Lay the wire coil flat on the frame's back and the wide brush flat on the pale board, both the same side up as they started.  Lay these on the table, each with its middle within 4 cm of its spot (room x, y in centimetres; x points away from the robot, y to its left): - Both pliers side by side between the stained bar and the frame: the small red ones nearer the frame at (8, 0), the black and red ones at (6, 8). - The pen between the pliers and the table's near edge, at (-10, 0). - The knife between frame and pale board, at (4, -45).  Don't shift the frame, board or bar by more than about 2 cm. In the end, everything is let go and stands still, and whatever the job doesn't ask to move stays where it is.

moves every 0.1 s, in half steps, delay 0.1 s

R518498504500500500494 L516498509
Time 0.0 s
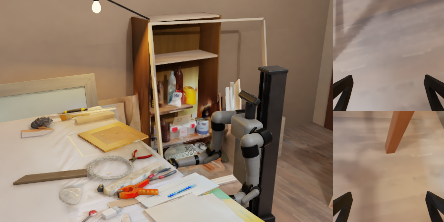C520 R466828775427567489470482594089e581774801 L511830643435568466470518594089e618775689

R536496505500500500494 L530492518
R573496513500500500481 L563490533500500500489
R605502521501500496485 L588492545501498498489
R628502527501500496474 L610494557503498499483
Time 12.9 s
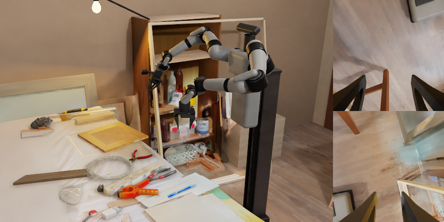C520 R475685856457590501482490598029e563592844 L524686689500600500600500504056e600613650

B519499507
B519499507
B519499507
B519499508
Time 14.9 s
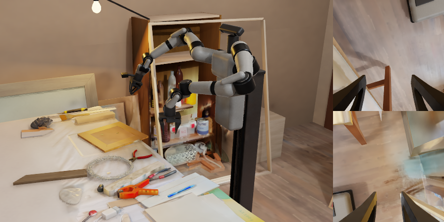C520 R445685837457590498475490596029e534592831 L506686674500600500599500512056e585613641

B519500507
B519500507
B520500507
B520500507
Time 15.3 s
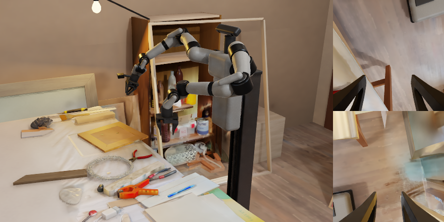C520 R439685833457590497473490596029e528592829 L503686671500600500599500513056e582613639

B520500507
B520500507
B519500507
B519500507
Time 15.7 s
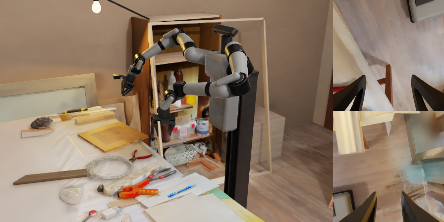C520 R433685829457590496472490596029e522592826 L499686668500600500599500514056e579613636

B519500508
B519500508
B520500507
B520500507
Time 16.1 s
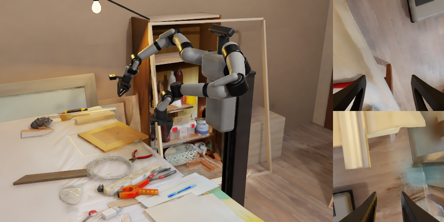C520 R427685824457590496470490595029e516592823 L496686664500600500599500516056e576613634

B520500507
B519500507
B519500507
B519500507
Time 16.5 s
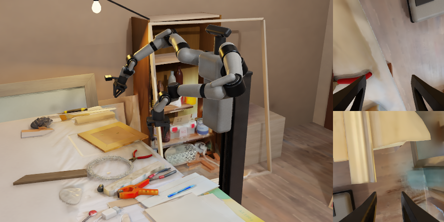C520 R421685820457590495469490595029e511592820 L492686661500600500598500518056e573613632

B519500507
B520500507
B520500507
B520500507
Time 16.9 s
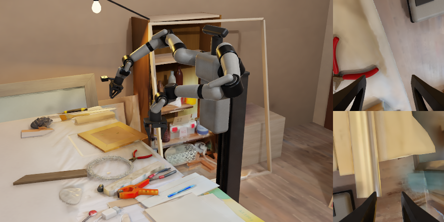C520 R415685816457590494468490594029e505592816 L489686658500600500598500519056e570613630

B520500507
B519500507
B519500507
B519500507
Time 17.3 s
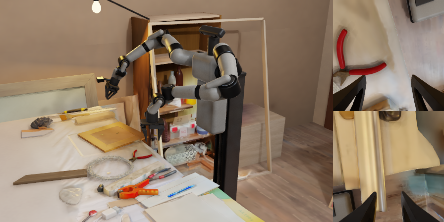C520 R410685811457590494466490594029e499592813 L486686654500600500598500520056e567613628

B519500507
B520500508
B520500507
B520500507
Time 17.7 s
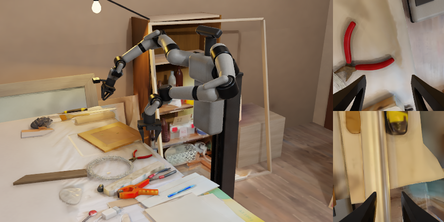C520 R404685806457590493465490593029e494592810 L483686650500600500598500522056e565613625

B520500507
B519500507
B519500507
B519500507
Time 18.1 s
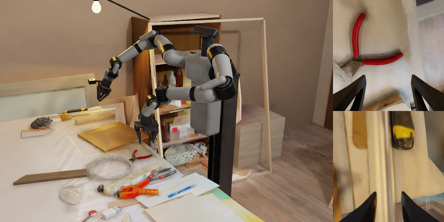C520 R398685801457590492463490593029e488592806 L479686646500600500597500524056e561613623

B519500507
B520500507
B520500508
B520500507
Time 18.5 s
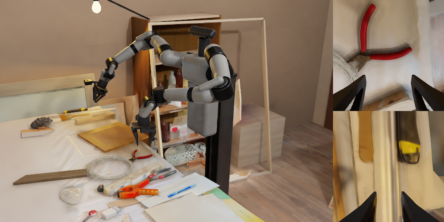C520 R393685797457590492462490592029e483592803 L476686643500600500597500525056e559613620

B520500507
B519500507
B519500507
B519500507
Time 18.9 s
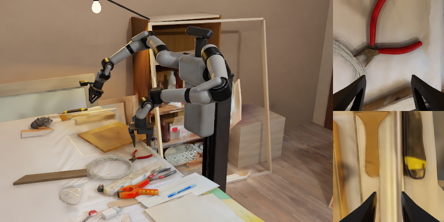C520 R388685792457590491461490591029e477592799 L473686639500600500596500526056e556613618

B520500507
B520500508
B520500507
B520500507
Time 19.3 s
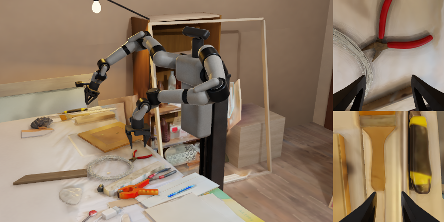C520 R383685786458590491459490591029e472592795 L470686636500600500596500528056e554613615

B519500507
B519500507
B519500507
B519500507
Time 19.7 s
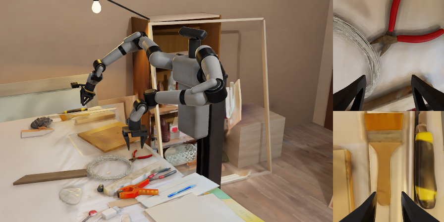C520 R377685781458590490458490590029e467592792 L467686632500600500596500529056e551613613

B520500507
B520500508
B520500507
B515500505
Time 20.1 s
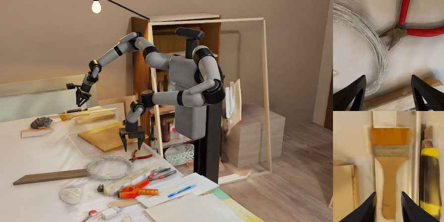C520 R372685776458590489457490590029e462592788 L465686628500600500595500531056e549613610

B510500503
hold
hold
hold
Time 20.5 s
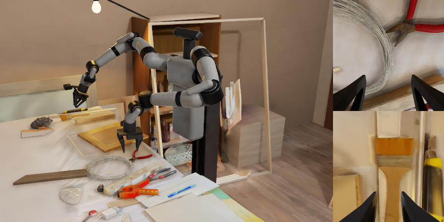C520 R370685773458590489456490589029e459592786 L463686626500600500595500531056e547613609

hold
L498504499
L500510497500502500500
L500514497500504500500
L501516498
L503520500501504498500
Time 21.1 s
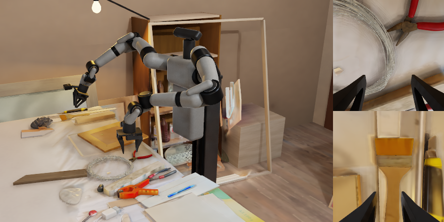C520 R370685773458590489456490589029e458592785 L462687625500600499595500530056e547613609

L503520500
L501520498500504500500
L501520498
L502520501500504500500
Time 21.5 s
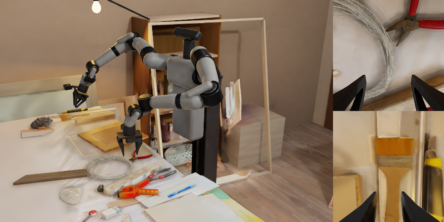C520 R370685773458590489456490589029e458592785 L463690624500600499596500528056e546614609

L502520501
L500520503
L502520501
L502520504
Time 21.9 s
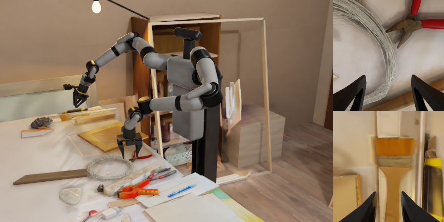C520 R370685773458590489456490589029e458592785 L462693624500600499596500526056e546616609

L502520504
L502520504
L500522503
L502522501
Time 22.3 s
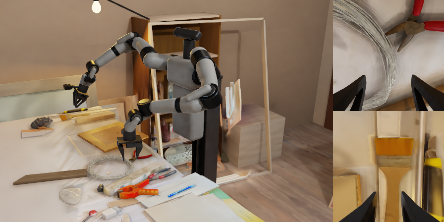C520 R370685773458590489456490589029e458592785 L462696624500600499596500526056e546617609

L502520504
L502520504
L502514504
L503514502
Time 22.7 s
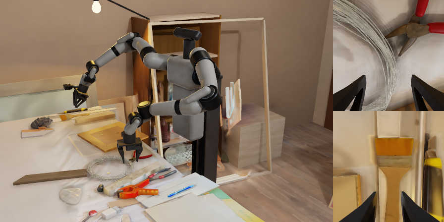C520 R370685773458590489456490589029e458592785 L463699624500600499596500526056e545619609

L502516501
L502520501
L502520504
L501518506
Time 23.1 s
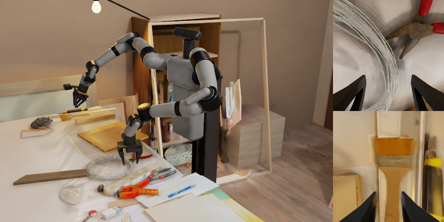C520 R370685773458590489456490589029e458592785 L463701624500600499596500526056e545620609

L502518504
L502518504
L503518502
L502518504
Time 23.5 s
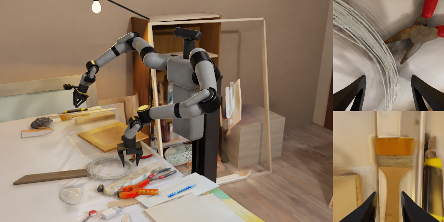C520 R370685773458590489456490589029e458592785 L462703624500600499596500526056e545621610

L500500500
hold
hold
hold
L502502501500500500460
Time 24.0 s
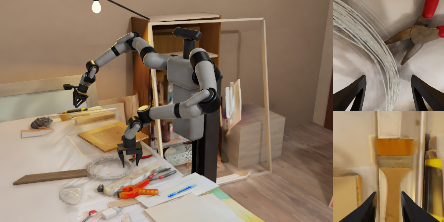C520 R369685773458590489456490589029e458592785 L462704624500600499597500526056e545621610

L502502501500500500460
L500502500500500500460
L500502500500500500478
L502502501500500500490
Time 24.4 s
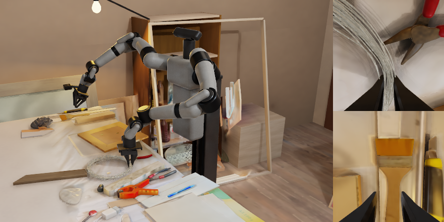C520 R369685773458590489456490589029e458592785 L462704624500600499597500526011e545621610

L500502500500500500490
L500502500500500500490
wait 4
L500488500
L502474501
L500442503
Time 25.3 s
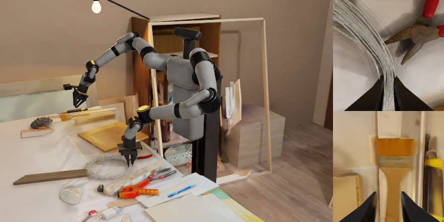C520 R369685773458590489456490589029e458592785 L462703624500600499597500526011e545621610

L496410505
L490416547
L486438591
L488472637
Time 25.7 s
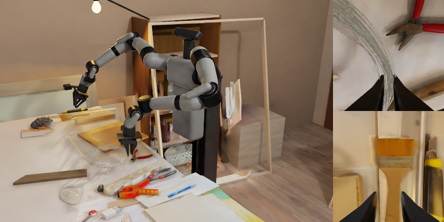C520 R369685773458590489456490589029e458592785 L462691628499600498596501528011e544616609

L484488649503506500490
L478490642
L478486642500506503490
L480488646500506503490
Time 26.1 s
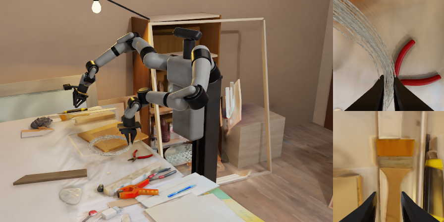C520 R369685773458590489456490589029e458592785 L460691656501600500596499527011e530620614

L481490642
L480492641
L481490642499504502490e399504588
L484490641500506503490e408502596
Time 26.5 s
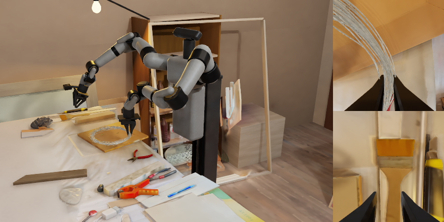C520 R369685773458590489456490589029e458592785 L457691687501600500597499526011e508624629

L485490637500506503490
L487510599
L494530570
L503538530
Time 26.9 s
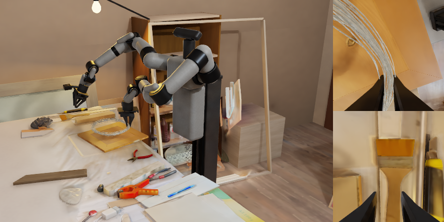C520 R369685773458590489456490589029e458592785 L453692706499600500597501522011e497626643

L503532510
L500522503
L499516502
L496508505
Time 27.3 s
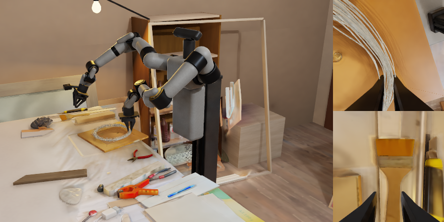C520 R369685773458590489456490589029e458592785 L455699708502600500597498524011e496631646

L496504505
L498500503500502503520
L496498502500502503520
L496496502500500503517
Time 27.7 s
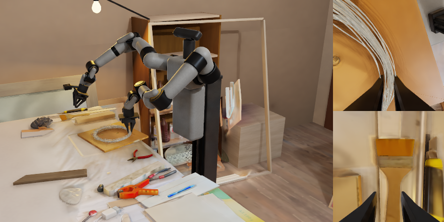C520 R369685773458590489456490589029e458592785 L454700708501600500597499524020e497632646

L498496503
hold
hold
hold
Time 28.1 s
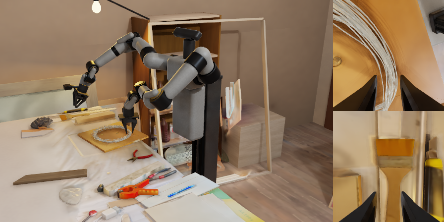C520 R369685773458590489456490589029e458592785 L454700708501600500597499523029e497632646

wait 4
L500484500
L503470500
L506444492498504499500
L505424479498508499500
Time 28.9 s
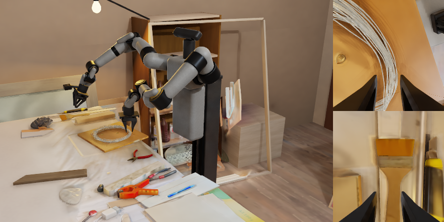C520 R369685773458590489456490589029e458592785 L454696709499600500597501523029e497630645

L519446437500524497516
L528478399498540496516
L536502371496544495522
L536500368496544495515
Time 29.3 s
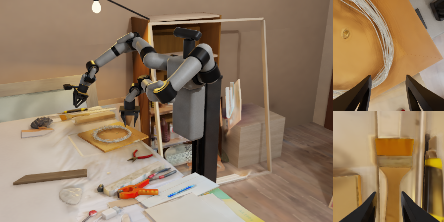C520 R370685773458590489456490589029e458592785 L457688698498600502600502501046e504619633

L536498371497544498521e611424417
L532496370496544499515e612422437
L528492372497544500521
L533496376498544499515
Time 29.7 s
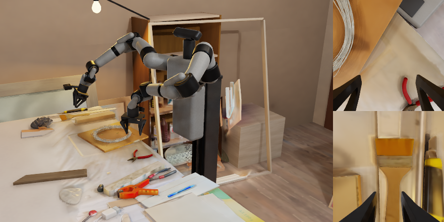C520 R370685773458590489456490589029e458592785 L464688674500600501594500467071e525607617

L528500382497534500516
L520504384496524502509
L516508413497514500505
L512510435
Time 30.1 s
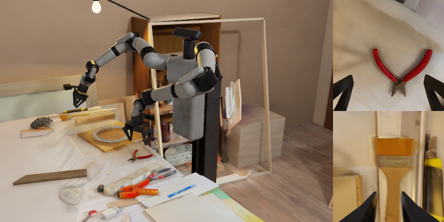C520 R370685773458590489456490589029e458592785 L471690651501600501583499445088e541600612

L503504468
L500498490
L498496496
L498496496
